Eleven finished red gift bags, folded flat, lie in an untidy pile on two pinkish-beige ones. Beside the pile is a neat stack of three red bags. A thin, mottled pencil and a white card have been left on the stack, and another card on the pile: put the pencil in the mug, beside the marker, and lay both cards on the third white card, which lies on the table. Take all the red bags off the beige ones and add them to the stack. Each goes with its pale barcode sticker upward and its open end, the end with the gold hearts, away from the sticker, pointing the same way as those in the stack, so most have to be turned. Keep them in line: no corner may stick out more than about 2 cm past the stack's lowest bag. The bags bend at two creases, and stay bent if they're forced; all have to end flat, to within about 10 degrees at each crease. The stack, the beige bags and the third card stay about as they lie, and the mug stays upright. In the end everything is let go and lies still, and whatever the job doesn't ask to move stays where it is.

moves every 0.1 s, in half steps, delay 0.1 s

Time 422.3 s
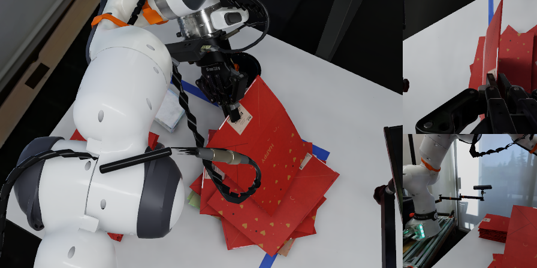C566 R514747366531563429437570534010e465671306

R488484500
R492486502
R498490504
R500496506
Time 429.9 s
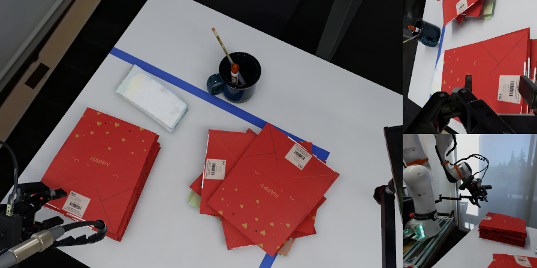C566 R429768328566560544481571432061e441640240

R502496492
R500498496
hold
hold
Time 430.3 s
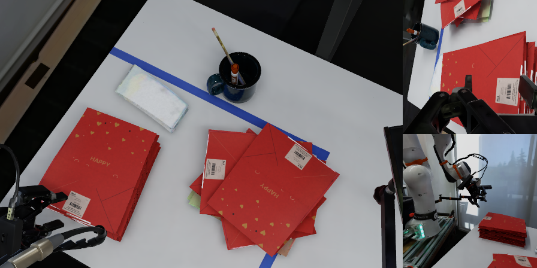C566 R429768326566561544480571433061e442640237

hold
hold
hold
hold
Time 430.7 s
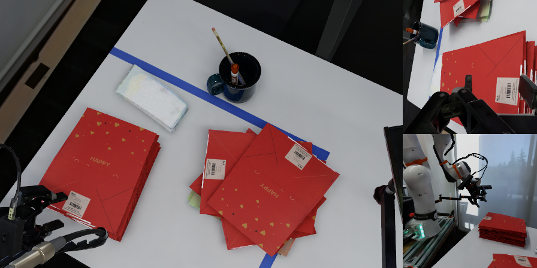C566 R429768326566561544479571432061e442640237

hold
R524498518502512504500
R549494533504522506500
R565490545506530508500
R577492546510534510500
R583496544510536510500
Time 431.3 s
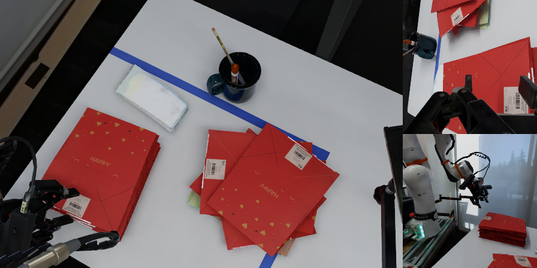C566 R436767329568563538471570435061e443640238

R585500540512536510500
R589504536514536510500
R593508536514536508500
R591510532514536508500
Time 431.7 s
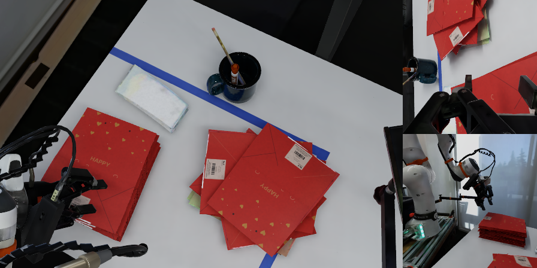C566 R449767333570566527456570444061e444640240

R593512530514536508500
R593516530514536508500
R593518528512536506500
R595520526512536506500
